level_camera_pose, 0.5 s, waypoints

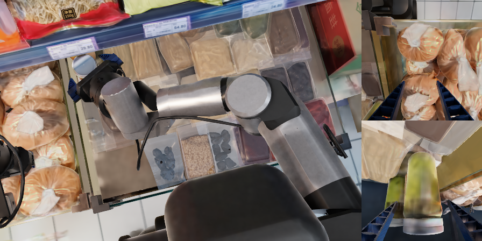R -244 972 308, -47 70 53, -75 0 -66, 90. L -377 914 50, 2 100 -9, -97 -1 -24, 57. Camera 1099, 0 98 17, 100 0 0
R439743327453570553425500434090 L406729262502600491403499476057

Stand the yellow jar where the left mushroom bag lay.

R439743327453570553425500434048 L406729262502600491403499476058
